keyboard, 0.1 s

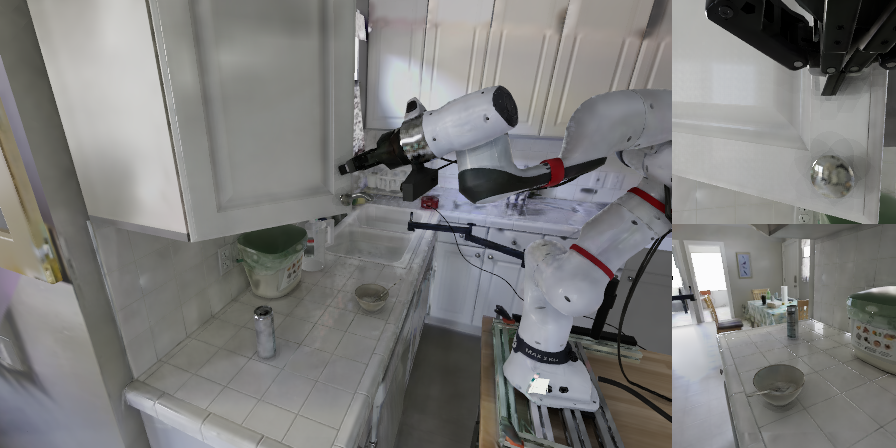R 19 168 751, -73 42 53, 58 -1 81, 0. Camera 956, 0 37 93, 100 0 0

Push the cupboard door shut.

> a8 w11 q1
